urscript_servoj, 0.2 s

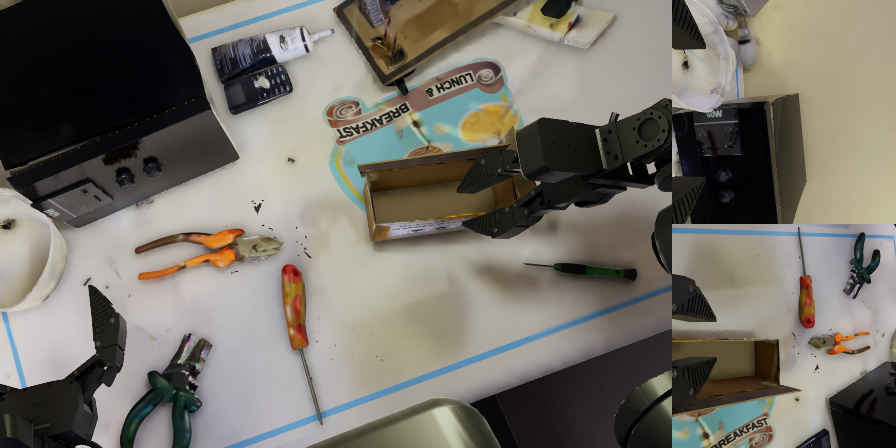R joints 32 -47 -26 -146 1 47 81, 294 -246 142, 14 53 -84, 97 -25 1, 34. L joints 46 12 10 -142 14 16 -4, 380 238 152, 96 -13 -26, -13 -99 0, 108. Camera 144 -16 970, 22 -9 -97, -37 -93 0
servoj([0.5525, -0.8218, -0.4489, -2.5567, 0.0200, 0.8182, 1.4154]) # right
rq_move(174) # right
servoj([0.8091, 0.2165, 0.1739, -2.4812, 0.2389, 0.2720, -0.0650]) # left
rq_move(0) # left

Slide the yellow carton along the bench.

servoj([0.5158, -0.8338, -0.3336, -2.5288, 0.0367, 0.8311, 1.3476]) # right
rq_move(176) # right
